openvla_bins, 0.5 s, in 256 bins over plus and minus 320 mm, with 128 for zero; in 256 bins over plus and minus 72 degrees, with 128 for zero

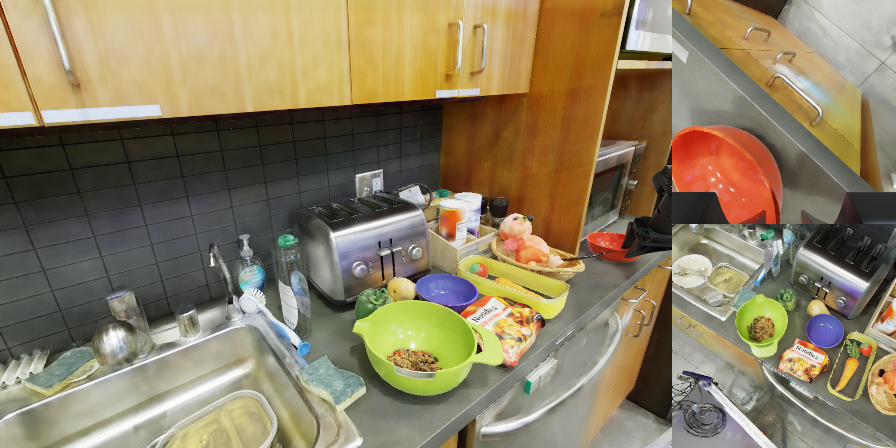R 779 70 869, 21 72 66, -29 69 -66, 30. Camera 469, -7 -94 -34

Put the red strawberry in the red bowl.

127 118 123 128 128 128 102
